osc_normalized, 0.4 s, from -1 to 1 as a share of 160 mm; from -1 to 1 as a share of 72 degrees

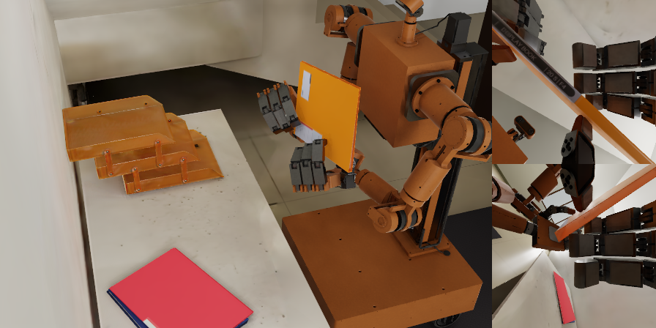R 382 32 291, -13 93 -34, -98 -17 -9, 0, tips -141 -60 121, -122 -82 115, -70 -80 92, -52 -106 78. L 366 194 333, -26 -54 80, 96 -9 25, 0, tips -139 69 118, -119 90 110, -73 91 94, -46 109 80. Base. Head 0 42. Camera 1031 1541 1374, -23 -76 -61, -96 29 0

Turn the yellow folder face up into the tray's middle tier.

[-0.103, -0.269, 0.420, 0.078, -0.274, -0.136, 1.00, 0.000, 0.000, 0.000, 0.000, 0.000, 0.000, 0.000, 0.000, 0.000, 0.000, 0.000, 0.000, -0.028, -0.284, 0.490, 0.077, -0.276, -0.136, 1.00, 0.000, 0.000, 0.000, 0.000, 0.000, 0.000, 0.000, 0.000, 0.000, 0.000, 0.000, 0.000, 0.000, 0.000, 0.000, 0.000, 0.000]
